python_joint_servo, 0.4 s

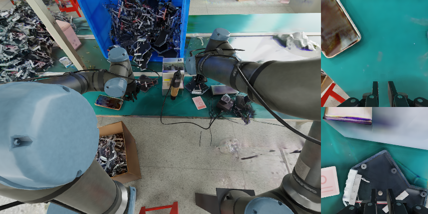R joints -71 -122 -92 -55 98 -81, 651 -180 48, -3 17 -98, 99 17 0, 18. L joints -87 -105 -115 -51 90 -46, 511 198 57, 0 0 -100, 76 -65 0, 17. Camera 71 -4 738, 49 6 -87, 5 -100 -4
right.servo_j([-1.238, -2.136, -1.601, -0.964, 1.718, -1.417])
right.gripper.move(0.018)
left.servo_j([-1.513, -1.839, -2.011, -0.886, 1.563, -0.810])
left.gripper.move(0.017)

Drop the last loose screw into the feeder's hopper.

right.servo_j([-1.237, -2.149, -1.609, -0.945, 1.718, -1.417])
left.gripper.move(0.018)
